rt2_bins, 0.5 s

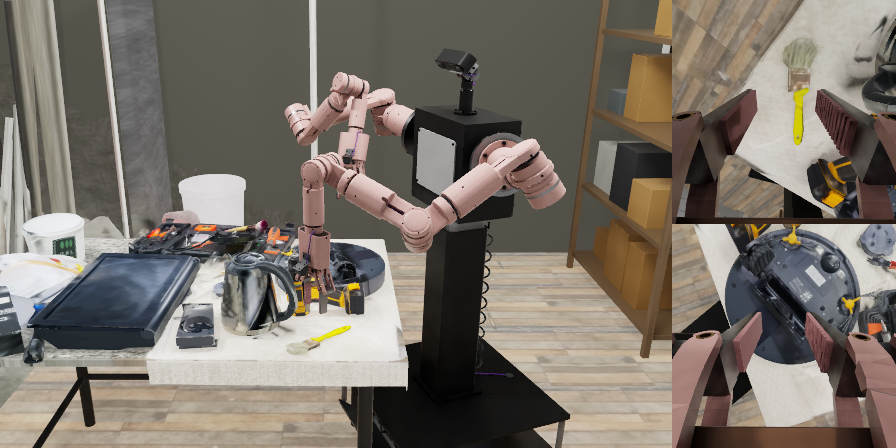R 266 -136 247, 27 31 -91, 76 -64 1, 40. L 507 286 122, 0 1 -100, 34 -94 -1, 52. Camera 938 1615 838, -32 -88 -34, -94 34 0

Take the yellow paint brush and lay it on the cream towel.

0 128 128 128 128 128 128 127 128 128 129 130 128 127 89
